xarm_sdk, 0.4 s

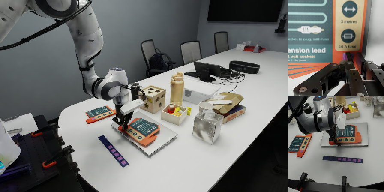R 538 22 49, 4 -2 -100, -100 -6 -4, 14. Camera 123 -661 629, 57 69 -44, 77 -64 -2
arm.set_servo_cartesian([537.6, 21.8, 49.4, -177.7, -1.4, -86.6])
arm.set_gripper_position(138)

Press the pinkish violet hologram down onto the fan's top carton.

arm.set_servo_cartesian([543.9, 21.4, 49.9, -176.9, -1.5, -87.1])
arm.set_gripper_position(39)
